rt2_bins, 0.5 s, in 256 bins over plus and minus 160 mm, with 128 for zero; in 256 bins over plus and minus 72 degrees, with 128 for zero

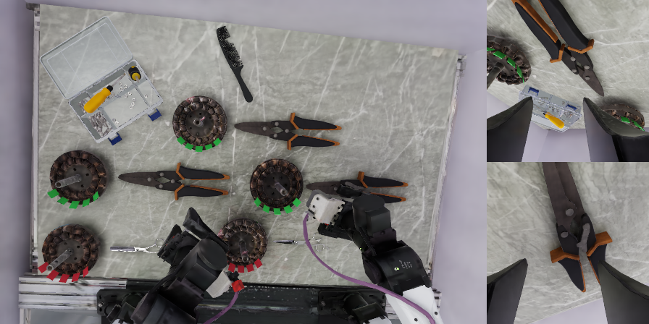R 303 -238 90, 25 6 -97, 94 -27 22, 73. L 273 160 170, 23 -11 -97, -77 59 -25, 52. Camera 477 96 804, -10 -8 -99, 5 -100 8

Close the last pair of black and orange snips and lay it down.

0 128 128 129 128 128 128 41 128 128 128 128 128 128 105
